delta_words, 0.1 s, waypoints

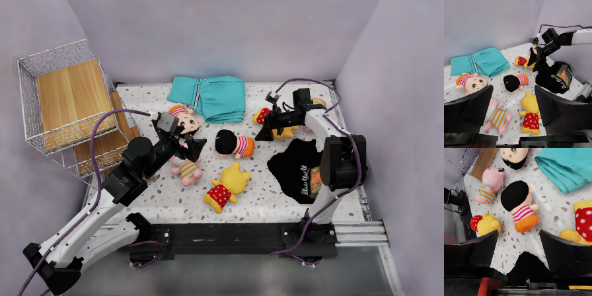R 146 841 523, -86 48 16, 40 47 79, 89. L -100 648 397, 59 11 80, 81 -15 -57, 89. Camera 980, -1 88 47, 100 1 0

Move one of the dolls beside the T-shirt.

R left 11 down 26 away 4 tipaway 2 ccw 10 tipleft 12
